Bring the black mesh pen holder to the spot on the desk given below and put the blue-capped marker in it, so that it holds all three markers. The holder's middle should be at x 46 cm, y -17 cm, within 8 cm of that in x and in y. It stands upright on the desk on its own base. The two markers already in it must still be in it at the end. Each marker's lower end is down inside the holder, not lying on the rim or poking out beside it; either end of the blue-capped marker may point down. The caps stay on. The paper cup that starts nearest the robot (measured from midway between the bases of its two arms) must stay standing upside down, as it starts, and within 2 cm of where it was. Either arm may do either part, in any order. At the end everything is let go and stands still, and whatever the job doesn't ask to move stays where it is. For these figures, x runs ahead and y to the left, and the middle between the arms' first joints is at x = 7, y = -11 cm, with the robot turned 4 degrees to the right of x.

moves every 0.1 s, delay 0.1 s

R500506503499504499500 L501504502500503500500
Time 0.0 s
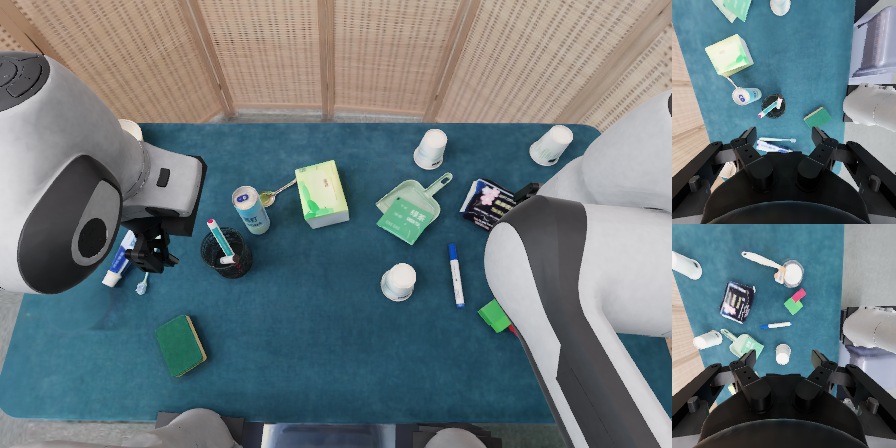C569 R565636296500600502490502401085e554554177 L442636305500600503491503400085e430554185

R501512505498508498500 L502507504500507500500
R501522510496515497492 L504513507500513500493
R502531514494521495492 L505519510500518500493
R503538517493524494490 L506524512500521500490
R503542519492525494500 L506527512500523500495
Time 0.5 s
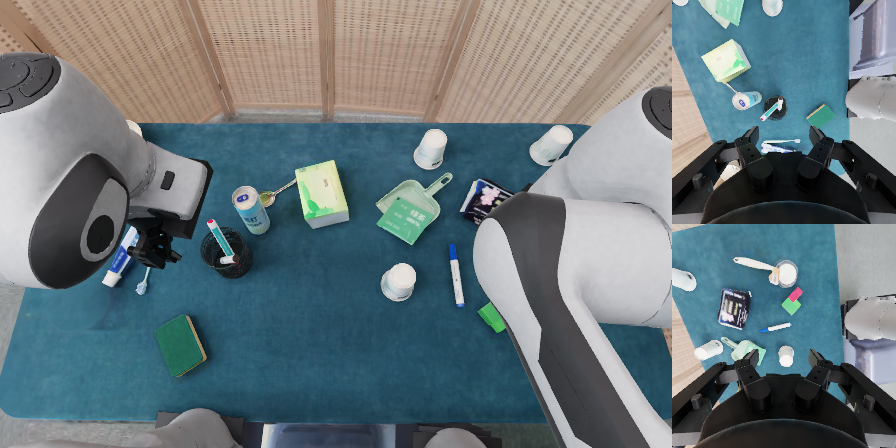C569 R565642298503600499473500404077e553552183 L443639307500600503477503403076e430553188

R503542520492525494491 L506529511500524501492
R504540521492526494495 L506529511500524501495
R504538522492526493490 L506528511500524501490
R505537522492526493495 L506528511500524500495
R505538523492525493492 L505527511500524500491
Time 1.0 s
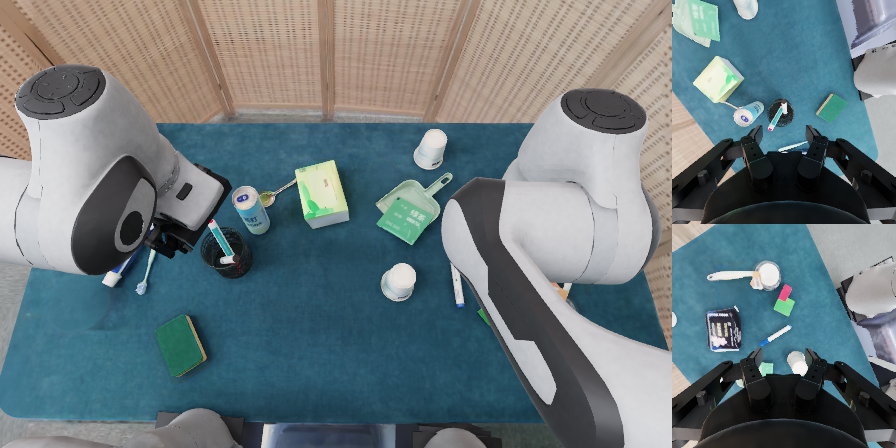C569 R565655303507599489444495418062e552547200 L446648311500600502450502413062e428549197

R505538523492525493500 L505527511500524500495
R504539523492525493490 L505527510500524501490
R504539523492525493494 L506527510500524501495
R503540524492525494490 L506527511500524501491
R503541524492525494495 L506527511500524500500
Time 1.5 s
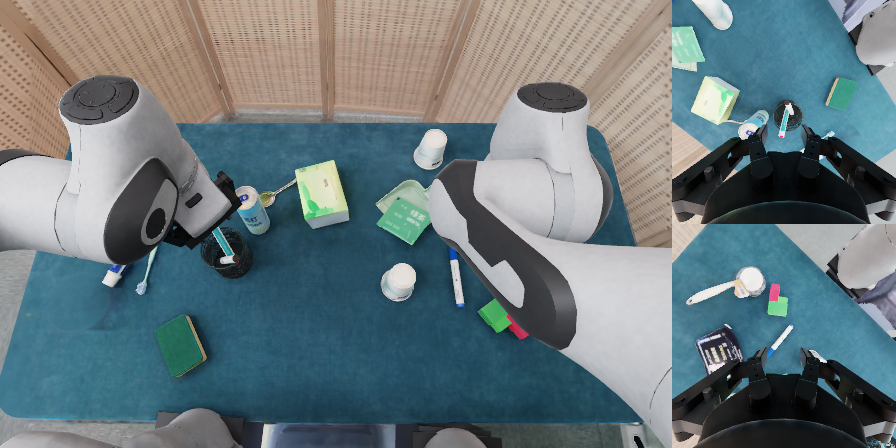C569 R566668309508597477420493440051e555546219 L448656315500600501427501432052e427547207

R503541523492526494492 L505527512500524500491
R504542523492526493495 L505527512500523500500
R503542521492525493492 L505526513500523501492
R503542520492525493495 L505525513500524501495
R502531515494518495500 L504518511500517501500
